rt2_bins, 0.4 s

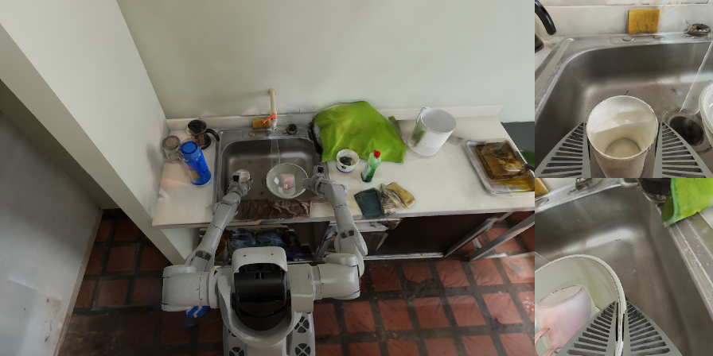R 699 -262 -49, 63 14 -76, -10 -96 -26, 7. L 722 94 -24, 81 -12 -57, -14 -99 0, 98. Camera -199 -24 1342, 56 -1 -83, -5 -100 -2

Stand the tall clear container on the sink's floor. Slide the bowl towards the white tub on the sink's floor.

0 128 128 127 128 128 128 253 129 128 121 128 128 128 59
